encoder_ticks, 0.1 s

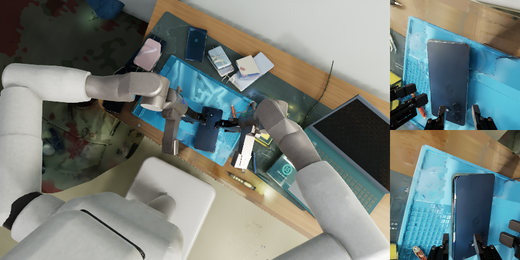R joints 103 34 -126 -84 -26 -55 19, 415 -90 54, -11 40 -91, -23 88 41, 36. L joints -79 37 91 -102 11 -10 -60, 395 -2 65, 10 -39 -91, -24 88 -41, 39. Camera 220 -79 892, 17 8 -98, 44 -90 0
3223,2440,618,1095,1749,1421,2259,36,1148,2466,3078,883,2179,1938,1360,39

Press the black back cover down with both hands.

3253,2447,604,1092,1759,1411,2254,38,1125,2474,3083,875,2159,1932,1353,40
